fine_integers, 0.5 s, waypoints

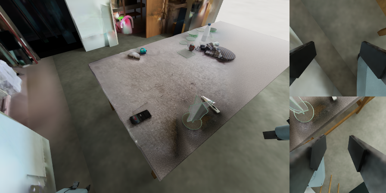R 498 -527 254, 33 -3 -94, -9 -100 1, 42. L 352 415 -249, 32 2 -95, -2 -100 -3, 88. Base. Head 0 48. Camera 300 0 726, 66 0 -76, 0 -100 0
49771,-52735,25368,30743,-1307,5267,4220,35227,41538,-24925,-30735,307,-5049,8762,0,0,0,-2,8350

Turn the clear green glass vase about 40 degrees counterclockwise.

49783,-52739,25382,30734,-1302,5279,3996,35221,41539,-24924,-30735,308,-5047,8760,467,-316,490,0,8339
